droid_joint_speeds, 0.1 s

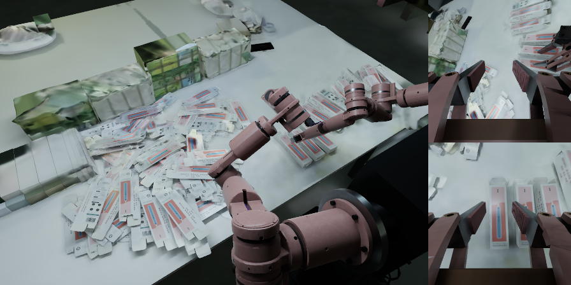R joints -43 96 46 -104 7 119 66, 382 -111 96, 52 -1 -85, -4 -100 -1, 46. L joints -140 -104 141 -107 -14 98 -4, 455 -12 257, 47 -50 -73, -88 -28 -38, 50. Camera -84 573 962, 55 -33 -77, -51 -86 0

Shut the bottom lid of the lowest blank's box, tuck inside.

done
